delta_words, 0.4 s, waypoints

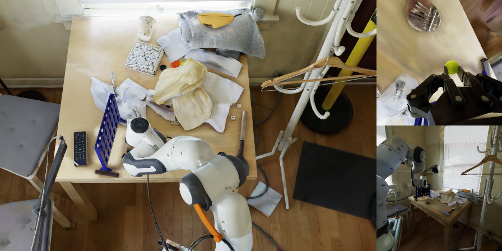R -234 1775 755, -18 98 9, -60 -4 -80, 28. Camera 1835, 0 89 45, 100 0 0

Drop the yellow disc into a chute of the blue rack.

R left 1 up 79 away 10 tipaway 12 ccw 8 tipleft 27 close 28
